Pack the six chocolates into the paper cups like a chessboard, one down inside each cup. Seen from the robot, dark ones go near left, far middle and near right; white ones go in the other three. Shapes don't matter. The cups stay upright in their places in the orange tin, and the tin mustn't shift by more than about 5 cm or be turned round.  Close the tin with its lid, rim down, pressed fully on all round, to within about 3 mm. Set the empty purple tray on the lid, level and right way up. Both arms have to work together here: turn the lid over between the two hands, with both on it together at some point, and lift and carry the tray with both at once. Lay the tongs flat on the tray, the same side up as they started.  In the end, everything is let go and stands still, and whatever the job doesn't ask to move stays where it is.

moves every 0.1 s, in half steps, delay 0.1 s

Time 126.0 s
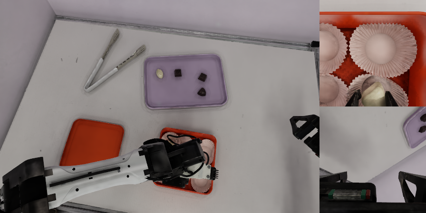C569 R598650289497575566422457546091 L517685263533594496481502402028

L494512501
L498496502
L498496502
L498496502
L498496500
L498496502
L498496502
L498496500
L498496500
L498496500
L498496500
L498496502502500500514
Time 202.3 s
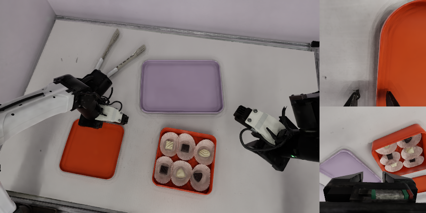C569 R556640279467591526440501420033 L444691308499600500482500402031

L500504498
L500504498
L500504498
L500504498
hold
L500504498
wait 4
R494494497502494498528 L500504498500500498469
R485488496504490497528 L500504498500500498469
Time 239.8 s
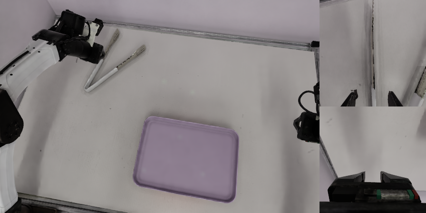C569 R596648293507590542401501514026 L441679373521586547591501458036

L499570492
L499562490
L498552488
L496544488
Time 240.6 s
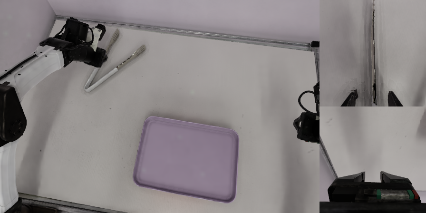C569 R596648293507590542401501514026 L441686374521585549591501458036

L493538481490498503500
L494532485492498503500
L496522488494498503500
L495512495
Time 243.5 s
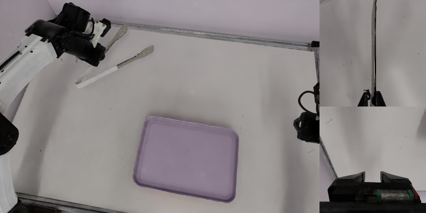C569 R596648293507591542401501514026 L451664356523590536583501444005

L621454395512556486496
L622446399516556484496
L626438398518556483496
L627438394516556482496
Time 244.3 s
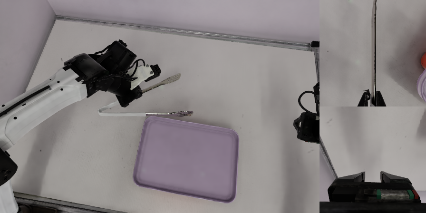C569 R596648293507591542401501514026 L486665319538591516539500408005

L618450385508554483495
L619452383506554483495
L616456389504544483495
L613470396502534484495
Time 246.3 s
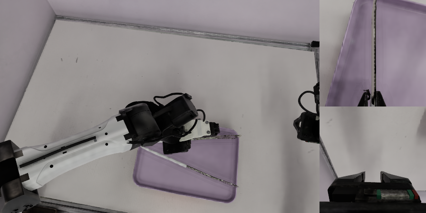C569 R596648293507591542401501514026 L520663284549587503505501400005

L499494496
L500494498
L500496498
L500496498
L500496498
L498496498
L498498498
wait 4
L498512498
L498524498
L498540498
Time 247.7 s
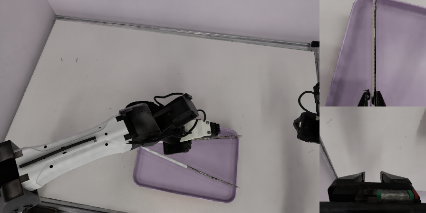C569 R596648292507591542401501514026 L520663284549587503505501400005

L498556498
L498556498
L500550500
L502542500
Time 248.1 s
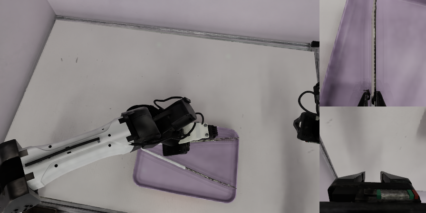C569 R596648292507591542401501514026 L519668284549587502505500400005

L502538500
L500532500
L500526500
L498526498
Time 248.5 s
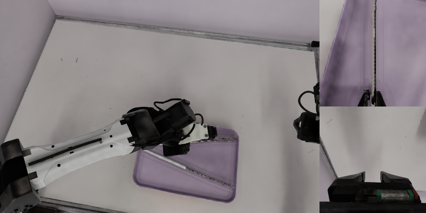C569 R596648292507591542401501514026 L520670284550586503505501400005

L496528497
L494528497
L494528497
L494526497
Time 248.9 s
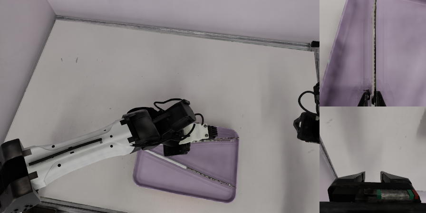C569 R596648292507591542401501514026 L520671284550586503505501400005

L498518498
L500512500
L500510500
L500510500
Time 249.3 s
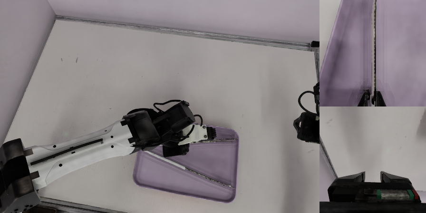C569 R596648292507591542401501514026 L520672284550587503505501400005

L498510498
L498510498
L498504498
hold
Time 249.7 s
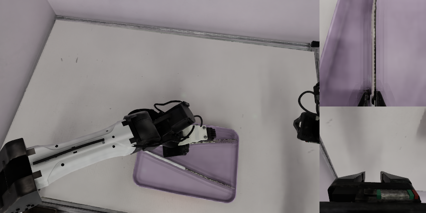C569 R596648292507591542401501514026 L520673284549587503504501400005

hold
L498500500500498500525
L498500500500498500525
L498502500500498500522
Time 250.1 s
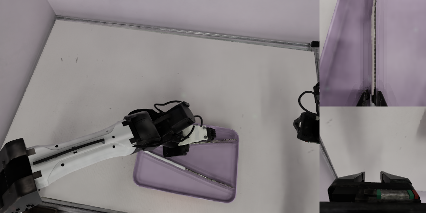C569 R596648292507591542401501514026 L520673284550587503504501400018

hold
hold
L500496502
L500496502
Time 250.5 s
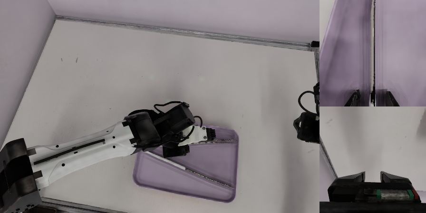C569 R596648292507591542401501514026 L520674284549587503505500400030

L500496502
L500496502
L500474502
L498454502
L498416502
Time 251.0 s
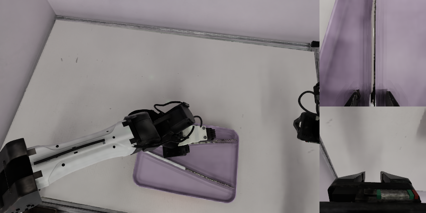C569 R596648292507591542401501514026 L519673284549587502505500400030

L500380502
L470368516502496498500
L431378529500492500500
L377410547499486504500
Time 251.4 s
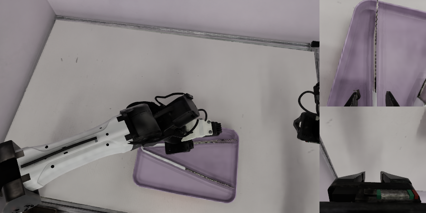C569 R596648292507591542401501514026 L521661284550586503505501400030

L350424567500482502500
L329440578500480502500
L335450577500482500500
L346456567500488500500
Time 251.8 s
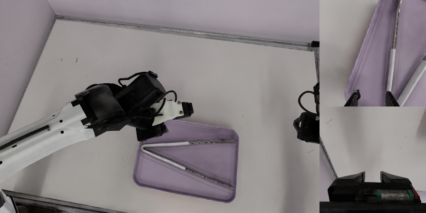C569 R596648292507591542401501514026 L499651294548587509517501402030

L349460563500490500500
L362464553498492500500
L373468543498494500500
L406474525
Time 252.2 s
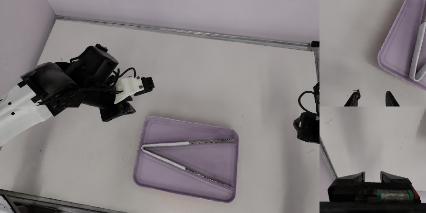C569 R596648292507591542401501514026 L475645308547587516530502404030

L433482509498502500500
L463488495498506498500
L478490487496506499500
L486490486498506498500
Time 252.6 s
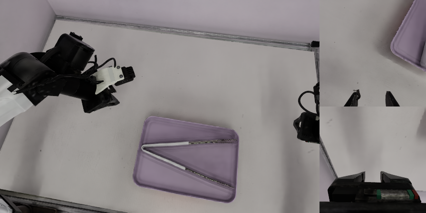C569 R596648292507591542401501514026 L468644311546587516531501405030

L488488487
L488488489
L488488489
L489488491
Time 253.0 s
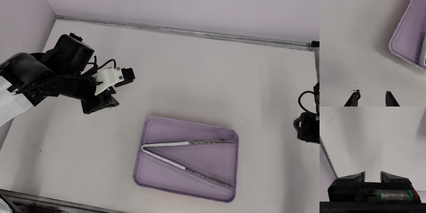C569 R596648292507591542401501514026 L468644310546587515530501404030

L491492495
L496498499
hold
L500504500
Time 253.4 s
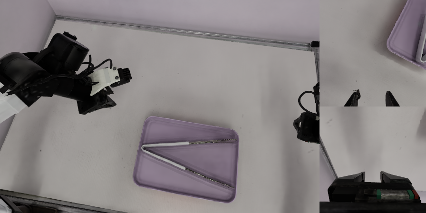C569 R596648292507591542401501514026 L466642309547587515528501404030

hold
L502504502
L500504502
hold
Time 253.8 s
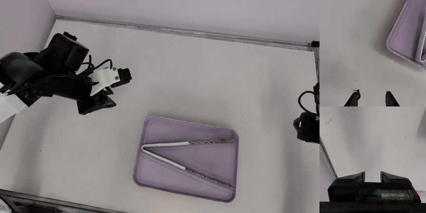C569 R596648292507591542401501514026 L466642309547587515528501404030

L500504502
hold
hold
hold
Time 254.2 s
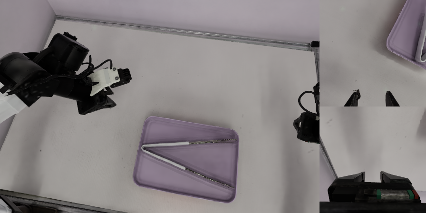C569 R596648292507591542401501514026 L466642309547587514528501404030

hold
hold
hold
hold
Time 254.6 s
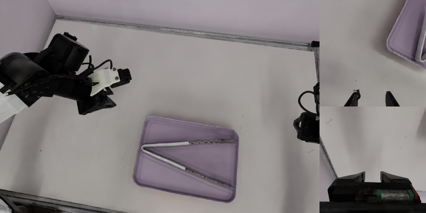C569 R596648292507591542401501514026 L466642309547587514528501404030

done
